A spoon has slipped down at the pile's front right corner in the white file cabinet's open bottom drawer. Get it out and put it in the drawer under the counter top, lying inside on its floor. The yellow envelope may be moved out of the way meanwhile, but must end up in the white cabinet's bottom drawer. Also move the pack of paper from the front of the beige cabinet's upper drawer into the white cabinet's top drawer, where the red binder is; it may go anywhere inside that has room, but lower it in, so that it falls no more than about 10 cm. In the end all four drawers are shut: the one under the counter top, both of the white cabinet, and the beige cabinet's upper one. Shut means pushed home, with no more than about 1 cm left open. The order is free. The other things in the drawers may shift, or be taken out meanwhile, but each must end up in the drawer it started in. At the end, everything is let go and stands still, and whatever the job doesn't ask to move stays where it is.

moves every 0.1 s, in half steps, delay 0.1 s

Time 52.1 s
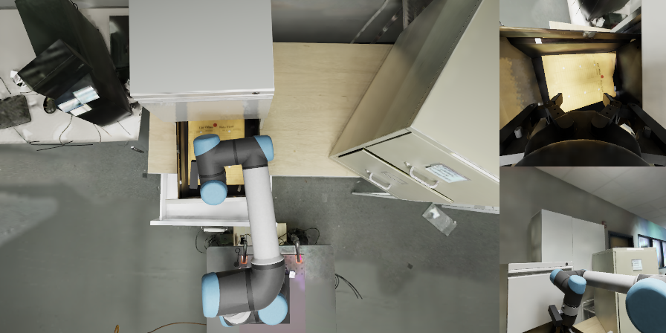C586 R467799271495594533511467594085

R479610473470488469500
R488588481482490477500
R497546493493494489500
R498520496496498495500
hold
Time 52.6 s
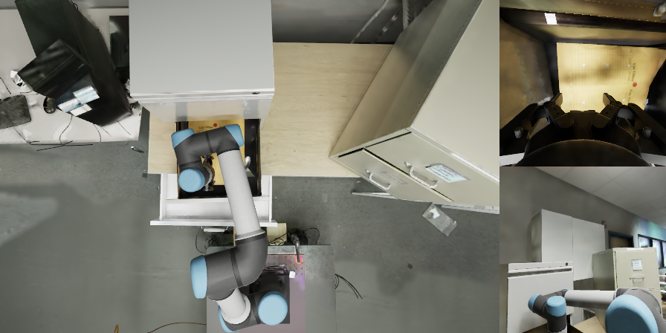C586 R463819266512598516498484599085

hold
hold
hold
R506528487
R511552474497502501500
R512570470
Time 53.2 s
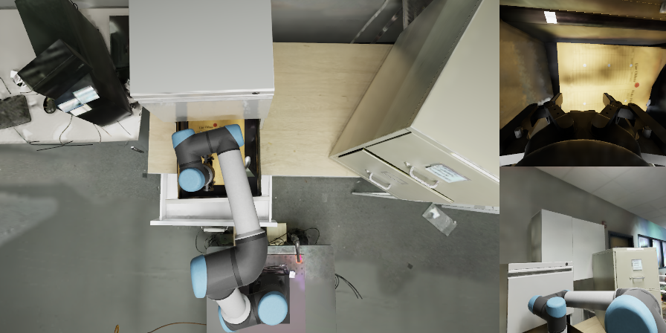C586 R464822265512598515498485599085

R509566478498504499500
R503564488
R501558494
R499546502
R501534506502500501500
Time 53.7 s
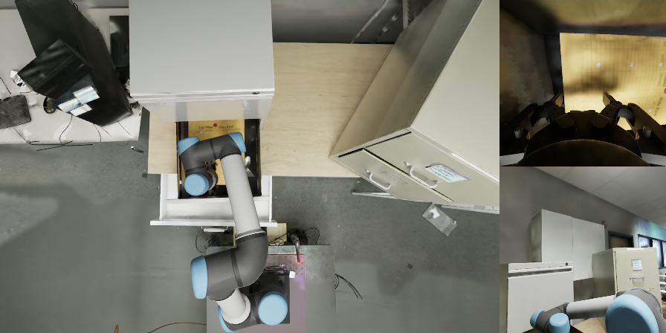C586 R465837261513598514500486599085

R501516517506498501500
R501506524509498501500
R501496529510498499500
R501492529510500499500
R502480520507498500500
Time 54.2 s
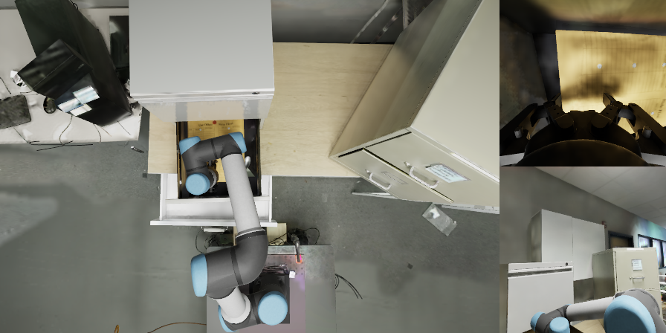C586 R465839265512597519499481598085

R500470512
R499462506504498500500
R499460506
R499454506509498501500
R500448507509498501500
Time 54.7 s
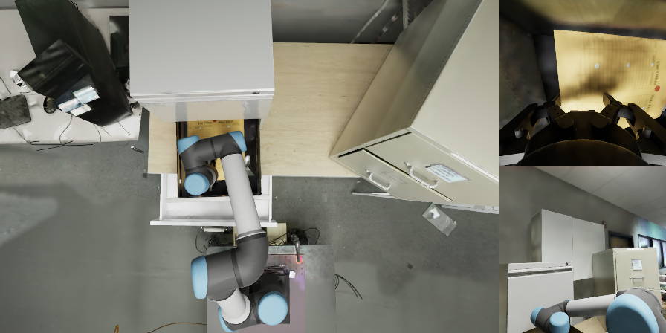C586 R465833267512597522498478598085

R499436509516496501500
R499430513521496501500
R499424513526494500500
R499426513526494500500
R499428513526494500500
